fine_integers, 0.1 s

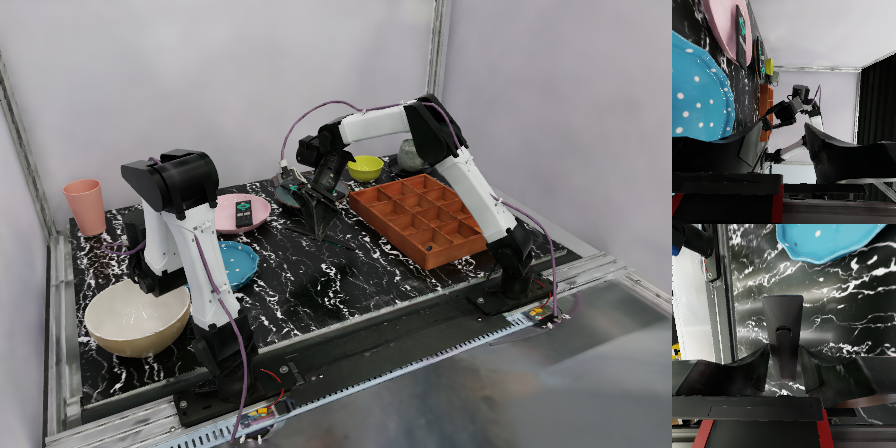R 314 17 78, -37 67 -65, 87 1 -49, 44. L 350 244 151, 73 -68 -1, 2 1 100, 67. Camera -633 421 705, 78 -37 -51, -44 -90 0
31419,1733,7760,-17556,-14565,-1958,4366,34964,24441,15066,14756,6589,6240,6698

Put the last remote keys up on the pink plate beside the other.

32474,2240,11185,-17438,-12038,-2852,2846,34964,24441,15066,14756,6596,6232,6750
